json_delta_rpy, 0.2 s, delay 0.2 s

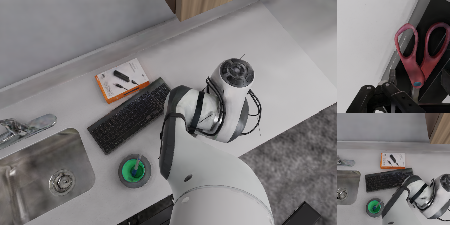R 447 -379 90, 9 -9 -99, 74 67 1, 64. Camera 302 -132 776, 28 -15 -95, -48 -88 0

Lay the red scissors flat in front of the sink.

{"arm": {"grip": 0.25}}
